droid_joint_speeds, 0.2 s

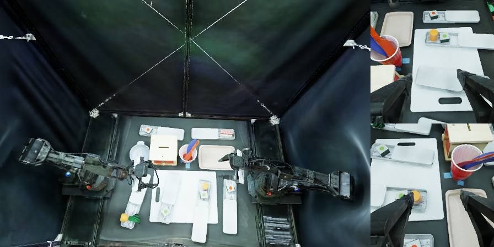R joints -18 -48 56 26 30 -34, 36 -185 228, 2 82 -57, 100 0 3, 63. L joints -10 -33 45 26 24 -30, -17 117 248, 4 -82 -57, -100 -4 -1, 63. Camera -212 -6 1234, 43 0 -90, 3 -100 2

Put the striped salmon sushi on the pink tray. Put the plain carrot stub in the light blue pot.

[-0.73, 0.22, -0.07, 0.35, 0.50, -0.75, 0.00, 0.01, 0.61, -0.51, -0.31, 0.25, 0.22, 0.00]
